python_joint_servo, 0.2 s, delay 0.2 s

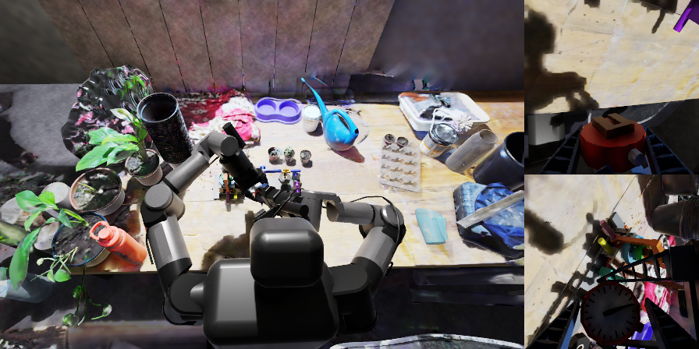R joints -63 -54 41 -138 -54 79 -136, 374 9 205, 49 51 -70, 48 51 71, 65. L joints -91 45 -62 -69 123 88 26, 380 9 197, -29 -47 -83, 38 -86 36, 54. Camera -89 27 1154, 51 -2 -86, -3 -100 1
right.servo_j([-1.095, -0.934, 0.711, -2.415, -0.948, 1.373, -2.369])
right.gripper.move(0.065)
left.servo_j([-1.585, 0.792, -1.075, -1.203, 2.144, 1.538, 0.452])
left.gripper.move(0.054)

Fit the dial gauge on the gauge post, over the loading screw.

right.servo_j([-1.102, -0.959, 0.684, -2.440, -0.984, 1.390, -2.357])
right.gripper.move(0.067)
left.gripper.move(0.013)
